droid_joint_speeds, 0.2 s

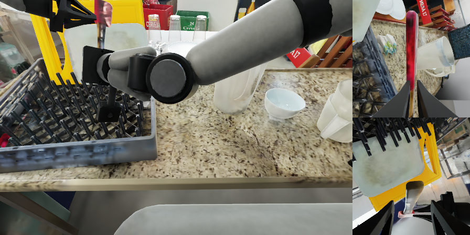R joints -102 14 -93 -116 -51 34 -40, 440 230 239, 75 54 -37, -40 82 40, 44. L joints -88 47 -62 -41 84 67 -68, 577 279 305, 41 -82 -41, -30 -54 78, 8. Torso joints 629. Base. Camera 63 60 447, 71 -1 -71, -1 -100 1

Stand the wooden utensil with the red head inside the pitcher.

[0.05, -0.08, 0.00, 0.11, -0.01, -0.03, 0.02, 0.50, 0.00, 0.00, 0.00, 0.00, 0.00, 0.00, 0.00, 1.00, 0.000, 0.000, 0.000, 0.00]
